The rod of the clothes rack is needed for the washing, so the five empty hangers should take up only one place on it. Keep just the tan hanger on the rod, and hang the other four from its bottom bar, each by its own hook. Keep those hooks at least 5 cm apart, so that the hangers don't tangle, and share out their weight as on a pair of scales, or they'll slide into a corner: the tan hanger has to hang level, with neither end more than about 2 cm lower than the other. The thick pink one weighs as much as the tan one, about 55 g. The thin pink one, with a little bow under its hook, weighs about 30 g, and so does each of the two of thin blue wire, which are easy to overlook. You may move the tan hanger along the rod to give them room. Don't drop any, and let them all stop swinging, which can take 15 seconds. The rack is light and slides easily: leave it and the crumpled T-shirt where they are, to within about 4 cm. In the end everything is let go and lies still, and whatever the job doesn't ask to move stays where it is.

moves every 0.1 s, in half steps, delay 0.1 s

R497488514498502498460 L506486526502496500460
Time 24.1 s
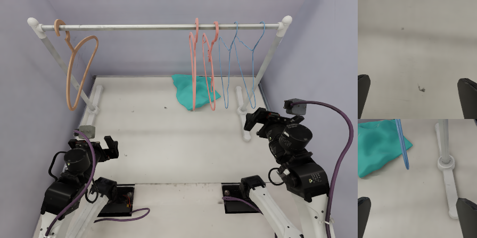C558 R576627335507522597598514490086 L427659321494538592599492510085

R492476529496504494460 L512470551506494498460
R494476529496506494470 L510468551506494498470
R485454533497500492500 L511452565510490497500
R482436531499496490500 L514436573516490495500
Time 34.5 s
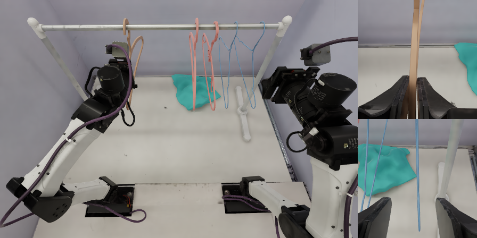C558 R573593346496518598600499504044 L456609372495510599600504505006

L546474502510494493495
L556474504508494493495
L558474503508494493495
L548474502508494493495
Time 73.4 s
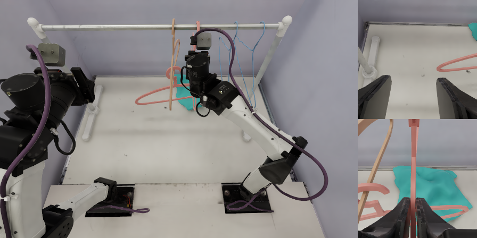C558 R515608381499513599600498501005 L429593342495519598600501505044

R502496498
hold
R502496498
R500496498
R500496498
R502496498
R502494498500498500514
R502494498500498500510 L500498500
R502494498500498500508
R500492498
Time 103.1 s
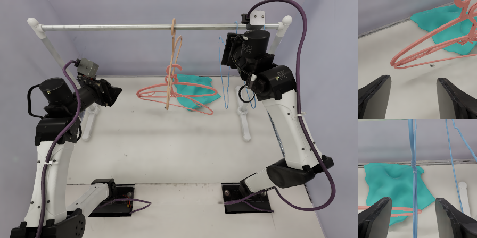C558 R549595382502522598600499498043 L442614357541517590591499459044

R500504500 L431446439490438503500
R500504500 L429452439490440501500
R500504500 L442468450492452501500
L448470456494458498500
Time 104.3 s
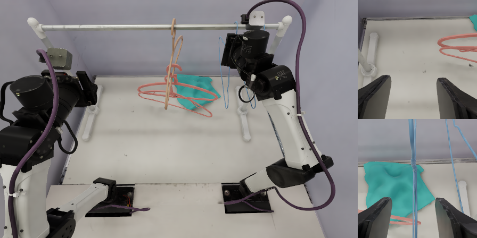C558 R549596382502522597600499498043 L429598344497522598600503502044

L497472486506494496500
L497470486506494496500
L495474488506494496500
L493484490506496496500
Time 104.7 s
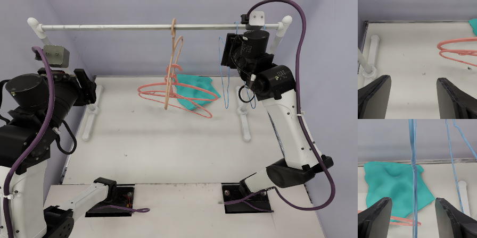C558 R549596382502522597600499498043 L430595343496520598600502503044

L493490492504496496500
L495490492504496496500
L495490492504498496500
L495490492504498496500
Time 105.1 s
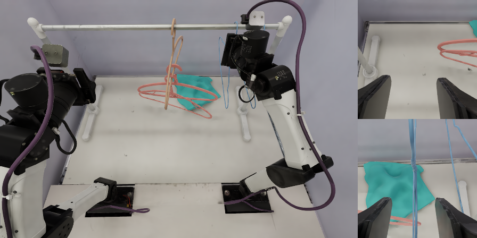C558 R549596382502522597600499498043 L430595342495520598600502504044

L495490492
L497490492
L497490492
L498492494
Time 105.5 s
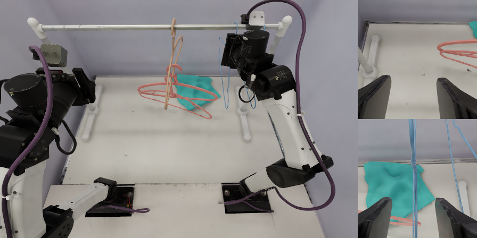C558 R549596382502522597600499498043 L429594342495520598600501505044

L498496498
hold
hold
L504502502
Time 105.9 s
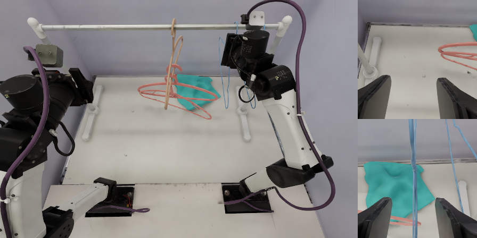C558 R549596382502522597600499498043 L428593341494518598600500506044

L504502502
L504502502
L504502502
hold
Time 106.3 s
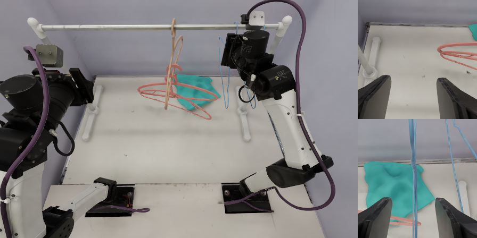C558 R549596382502522597600499498043 L429593341494518598600500506044

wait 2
R497504514504498500500
R494508531508496501500
R495524542508496501500
R500528548508498501500
R504530546506500500500
R505530542504500500500
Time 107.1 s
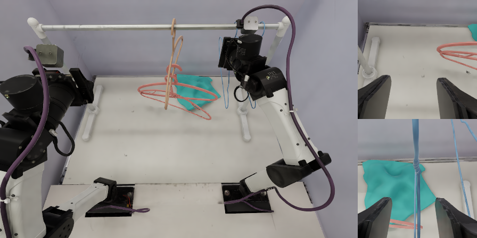C558 R548602387502524597600499499043 L429593341495518598600500505044

R504518532504500498490
R504510522504500498490
R501500516504500498493
R501496510
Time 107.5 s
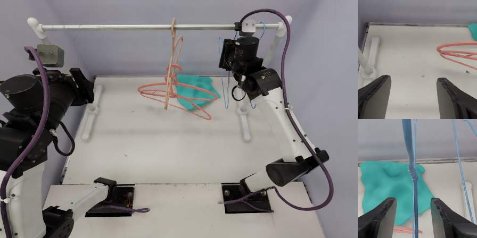C558 R549606390502524597600499498034 L429593341495518598600500505044

R503498510
R503498510
R503498508504500498490
R500502506502500498490
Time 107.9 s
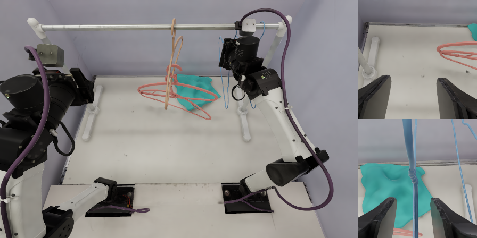C558 R549605391502522598600499498032 L429593341495518598600500505044

R500504504500500498493
hold
hold
hold
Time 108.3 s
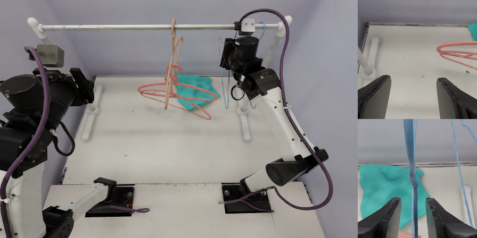C558 R549606392502522598600498498024 L429593341495518598600500505044

R502506496498500500476
R504512494494500498476
R504498494494500498486
R502482494
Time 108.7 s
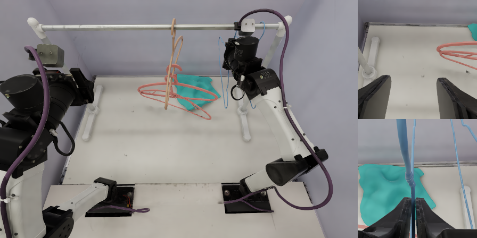C558 R549606392502522598600498498004 L429593341495518598600500505044

R503470492
R503462488
R504460480
R506462475
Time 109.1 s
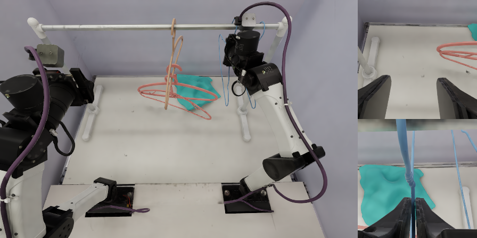C558 R548602392502523597600498499004 L429593341495518598600500505044

R504464472
R504468470496502500497
R501470462498502500497
R503470456
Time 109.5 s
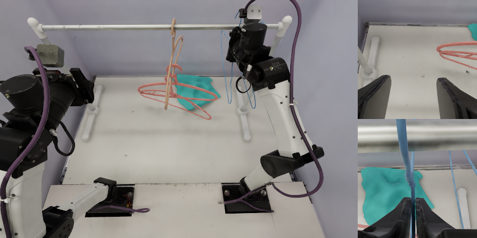C558 R549595390502522597600498499004 L429593341495519598600500505044

R500472448500504500497
R501470442
R506470443504506504497
R512468449504506504497
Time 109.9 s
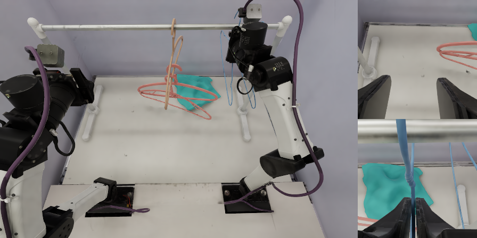C558 R548594386501524597600496499004 L429593341495519598600500505044

R514468449506504506497
R510476451504504506497
R506486453502502506497
R503490458
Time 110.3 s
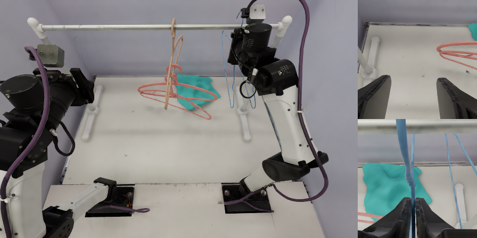C558 R548592382502522597600496499004 L429593341495519598600500505044

R503494460
R503494462
R503492466
R508490471
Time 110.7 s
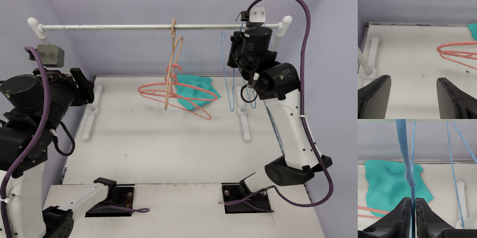C558 R547592379501523597600496500004 L429593341495519598600500505044

R508488475502504504497
R508488477
R508490479
R508490479
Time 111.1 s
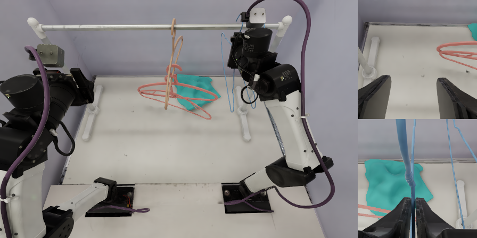C558 R547592378501523597600496500004 L429593341495519598600500505044

R506490479
R505494486
R504500494
R500504502
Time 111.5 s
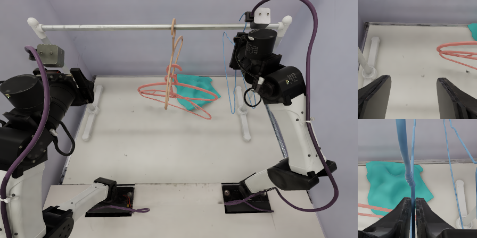C558 R549590375502521598600498499004 L429593341495519598600500505044

R498506504
R498506504
R496504506
R496504506
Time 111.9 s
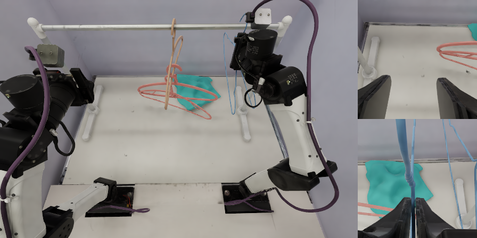C558 R549590375502521598600498498004 L429593341495519598600500505044

R496502506
R496502506
R496502504
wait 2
R500496500
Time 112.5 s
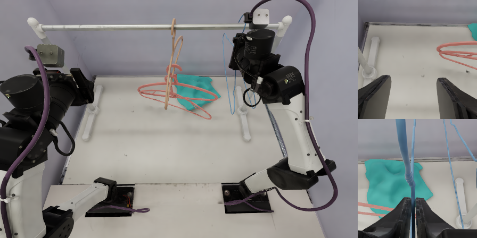C558 R548591376502522597600498498004 L429593341495519598600500505044

R500496500
R500496500
R500496500
R500496500
R500496500
R500496500
R500496500
R488500479502484502497
R477506460502468504497
R479522435500456502497
R485522415502452502497
R490516421504458502497
R490520425504458502497
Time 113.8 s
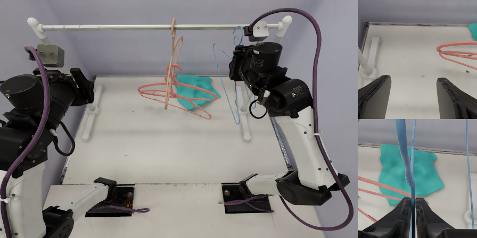C558 R547596366486525596599499515004 L429593341495519598600500505044

R484532429502456500497
R484540443498458498497
R483542437498456496497
R481540431500452498497
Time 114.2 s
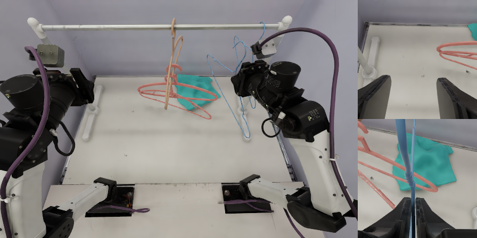C558 R547600355469525592595501531004 L429593341495519598600500505044

R481540437500458496497
R481540431502454498497
R478542427502452498497
R482542445500460498497
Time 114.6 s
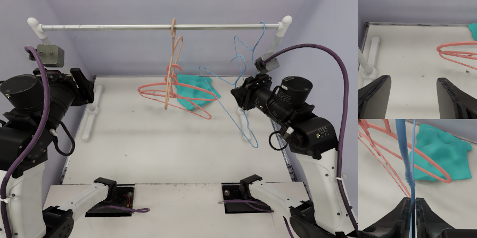C558 R547606345454525585588501547004 L429593341495519598600500505044

R478540446502458498497
R472542448504456498497
R466550454506454498497
R457548463510452497497
